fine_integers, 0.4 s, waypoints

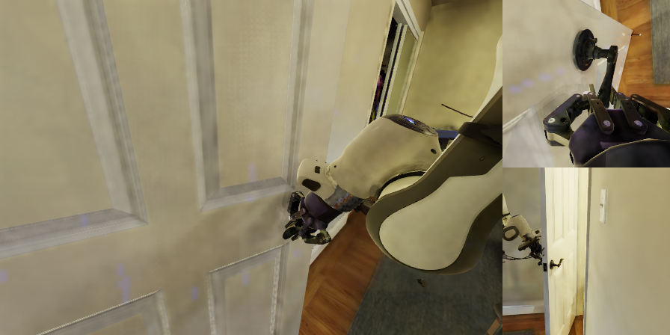R 593 122 124, 52 -4 -85, -81 31 -51, 29. Camera 395 497 450, 64 -69 -34, -73 -69 1
59315,12232,12371,-15640,21754,-4848,2914

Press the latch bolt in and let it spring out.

55574,10917,16510,-15672,21511,-4193,4208
